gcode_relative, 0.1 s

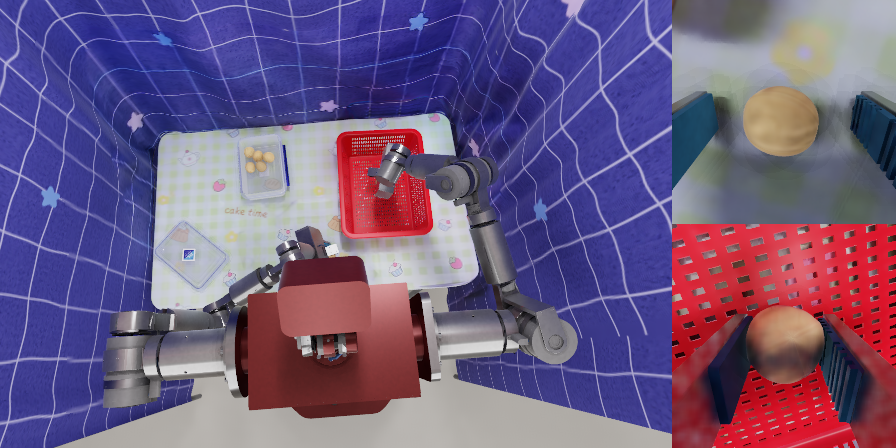R 498 -183 25, 16 5 -99, 95 -27 14, 34. L 263 -2 21, 12 -33 -94, -97 -25 -3, 74. Camera -12 -17 1224, 30 -1 -95, -7 -100 -1

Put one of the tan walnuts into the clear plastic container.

T1 G91 G1 X0.0 Y0.0 Z0.0 A0.0 B0.0 C0.0 S24.5
T2 G91 G1 X0.1 Y-0.4 Z0.7 A0.2 B0.0 C-0.1 S68.2
